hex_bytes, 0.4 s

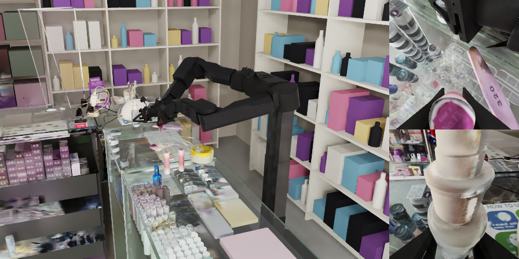R -342 699 2085, -92 31 -25, -26 0 97, 40. L -188 697 2000, -55 74 38, 57 0 82, 24. Camera 742, 0 34 94, 100 0 0

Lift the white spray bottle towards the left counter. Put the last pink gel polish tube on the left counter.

8968017BC7F4807809FFF8518067917F97F180DFFF
